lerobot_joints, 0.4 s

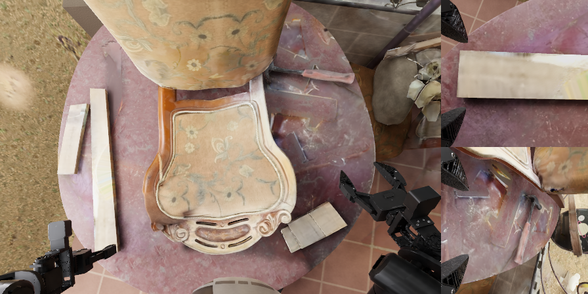R joints 19 -7 -28 -152 19 70 60, 375 -348 187, 78 19 -60, 25 -97 2, 92. L joints -2 124 -72 -136 112 3 15, 103 465 52, 8 2 -100, 16 -99 -1, 92. Camera 302 5 890, 18 6 -98, 1 -100 -6
{"right_j1.pos": 19.0, "right_j2.pos": -7.4, "right_j3.pos": -27.9, "right_j4.pos": -152.5, "right_j5.pos": 19.0, "right_j6.pos": 70.2, "right_j7.pos": 59.5, "right_grip.pos": 100, "left_j1.pos": -2.0, "left_j2.pos": 124.2, "left_j3.pos": -72.1, "left_j4.pos": -135.9, "left_j5.pos": 112.2, "left_j6.pos": 3.0, "left_j7.pos": 14.7, "left_grip.pos": 100}

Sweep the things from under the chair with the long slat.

{"right_j1.pos": 19.0, "right_j2.pos": -7.4, "right_j3.pos": -27.9, "right_j4.pos": -152.5, "right_j5.pos": 19.0, "right_j6.pos": 70.2, "right_j7.pos": 59.5, "right_grip.pos": 100, "left_j1.pos": -1.2, "left_j2.pos": 120.7, "left_j3.pos": -72.0, "left_j4.pos": -133.8, "left_j5.pos": 111.3, "left_j6.pos": 2.6, "left_j7.pos": 15.9, "left_grip.pos": 100}
